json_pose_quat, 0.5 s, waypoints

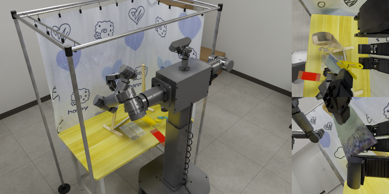R 428 118 254, -13 84 53, -30 -54 79, 31, tips -60 -70 134, -65 -107 130, -41 -124 129, -6 -90 64. L 485 169 411, -30 -16 -94, 81 49 -34, 27, tips -57 90 121, -59 122 118, -36 145 125, -11 105 32. Camera -910 1076 1458, 63 -53 -56, -65 -76 0
{"right": {"position": [0.428, 0.118, 0.254], "rotation": [0.102, -0.128, 0.469, 0.868], "gripper": 0.031, "thumb": [-0.060, -0.070, 0.134], "index": [-0.065, -0.107, 0.130], "middle": [-0.041, -0.124, 0.129], "ring": [-0.006, -0.090, 0.064]}, "left": {"position": [0.485, 0.169, 0.411], "rotation": [0.092, -0.486, -0.857, 0.145], "gripper": 0.027, "thumb": [-0.057, 0.090, 0.121], "index": [-0.059, 0.122, 0.118], "middle": [-0.036, 0.145, 0.125], "ring": [-0.011, 0.105, 0.032]}}

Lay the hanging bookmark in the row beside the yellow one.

{"right": {"gripper": 0.022, "thumb": [-0.060, -0.075, 0.129], "index": [-0.062, -0.099, 0.123], "middle": [-0.037, -0.115, 0.122]}, "left": {"gripper": 0.030, "middle": [-0.035, 0.145, 0.125]}}
